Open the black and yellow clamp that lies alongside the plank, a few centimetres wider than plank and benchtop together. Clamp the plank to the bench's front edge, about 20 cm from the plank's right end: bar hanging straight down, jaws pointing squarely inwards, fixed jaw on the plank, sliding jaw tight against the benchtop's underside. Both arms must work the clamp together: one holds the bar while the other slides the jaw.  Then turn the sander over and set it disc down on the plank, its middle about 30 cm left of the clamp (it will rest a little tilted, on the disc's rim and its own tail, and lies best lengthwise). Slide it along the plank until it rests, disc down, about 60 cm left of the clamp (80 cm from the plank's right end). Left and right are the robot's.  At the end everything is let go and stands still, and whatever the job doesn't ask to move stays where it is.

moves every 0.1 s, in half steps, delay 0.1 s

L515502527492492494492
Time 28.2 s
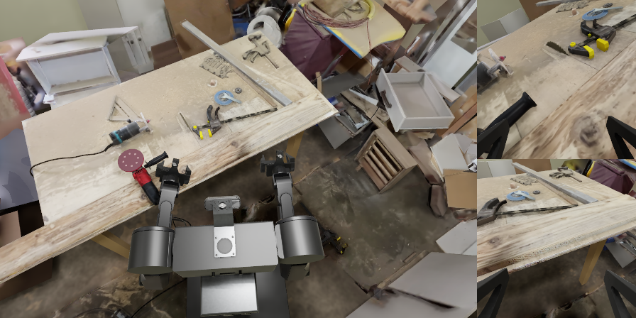C560 R529769410491533594600501509099e549784295 L418774404496539592595529492099e402780289

L533506552483486487491
L541492558491492487494
L543494558491492489491
L537512556481486489491
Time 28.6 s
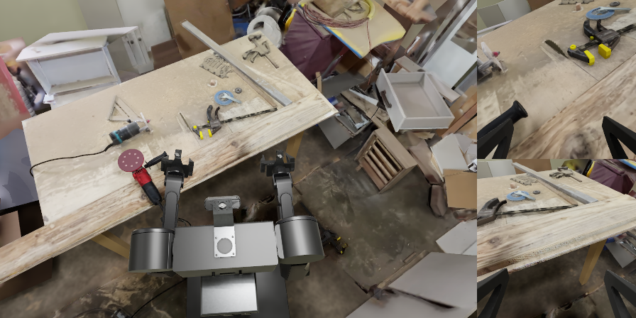C560 R529769410491533594600501509099e549784295 L421774411491547588597522498088e409782300

L539506554487492487495
L549498559489492487490
L539516558481486487490
L537512554485492489495
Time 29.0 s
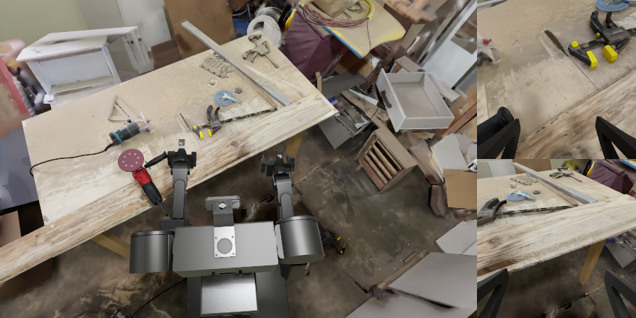C560 R529769410491533594600501509099e549784295 L425775419487556582599516504076e416782311

L543508556487492489492e530480572
L537520558481486489492e526474576
L539518554484494493495
L543514554486494491492
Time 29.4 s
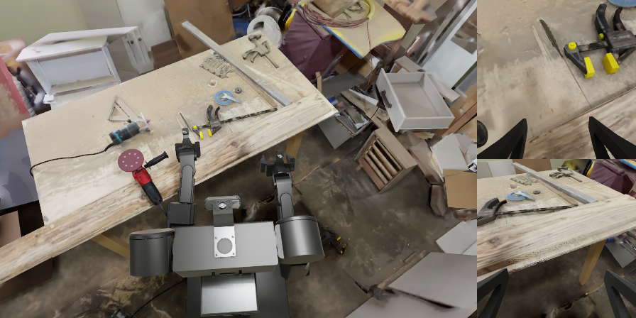C560 R529769410491533594600501509099e549784295 L430778429485567572599508513061e423778325

L541524548482490491491
L541522550482490491495e518464567
L524508533490496493500e495474546
L527512526492502498492
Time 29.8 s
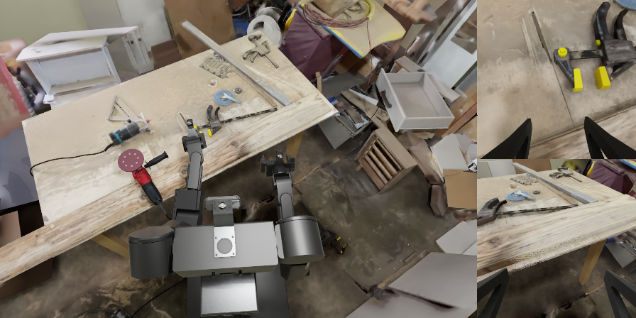C560 R529769410491533594600501509099e549784295 L437780440485575564598501521052e429772338

L515518521490496497492
L521512525490496495495
L521502525494496496500e496474536
L523504521496498496500e492476532
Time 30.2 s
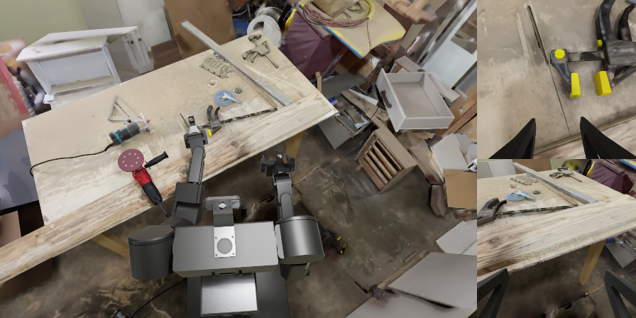C560 R529769410491533594600501509099e549784295 L438782444484579559597500525044e428769343

L523506517496504502500
L509508515494498498500
L511506517494498498500
L515502517496500496500e495478526
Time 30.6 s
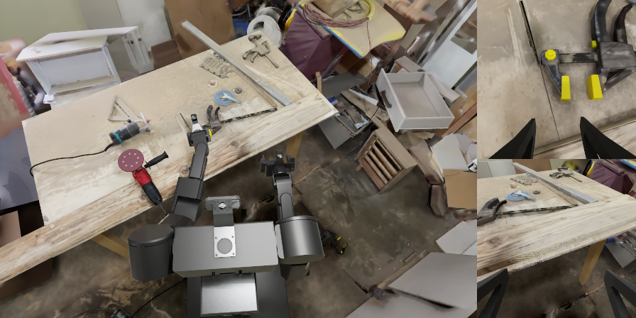C560 R529769410491533594600501509099e549784295 L440784446484581557596500527044e428766347

L511500511e491484518
L510498507
L502500504
L502500504
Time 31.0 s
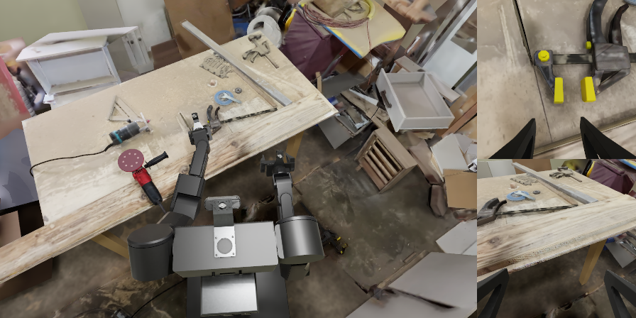C560 R529769410491533594600501509099e549784295 L442784447487582555596497527044e428764349

L502498504
L502498504
L502496504
L504498502
hold
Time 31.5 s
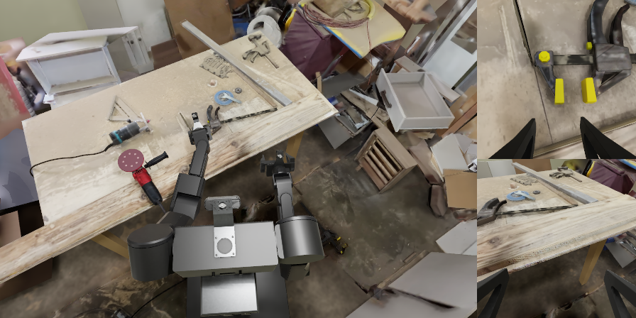C560 R529769410491533594600501509099e549784295 L442784448487582555596498527044e428764350

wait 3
L497524518
L494544534
L493544522494498500500
L491542514494496498500
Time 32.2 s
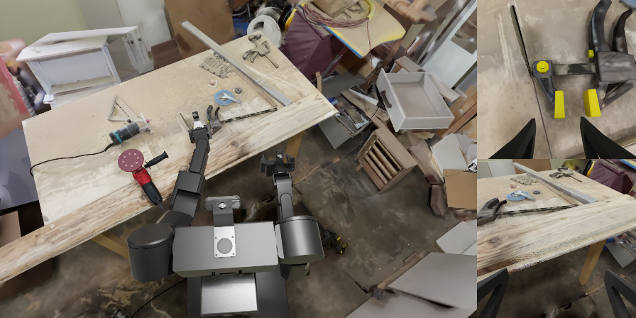C560 R529769410491533594600501509099e549784295 L441788452485581557597500526044e427762352

L495540518e491482520
L497538516e491478522
L493528516496502506500
L489526511
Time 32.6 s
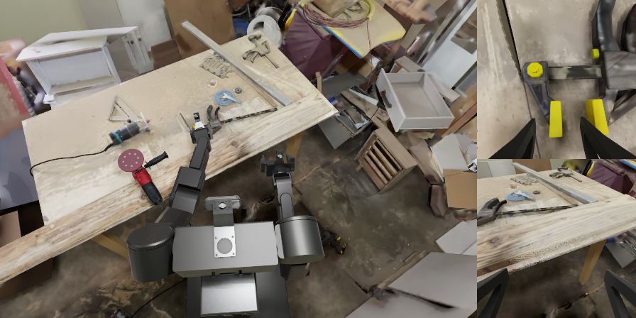C560 R529769410491533594600501509099e549784295 L441794456486581557596499526044e427758355

L492524508
L496516502
L498514500
L500514502
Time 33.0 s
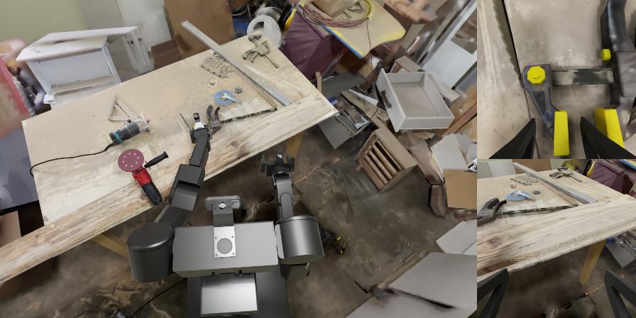C560 R529769410491533594600501509099e549784295 L440797458484582555596501526044e427756357

L500518502
L500518500e490492507
L500514500e488492507
L498512496498502502460
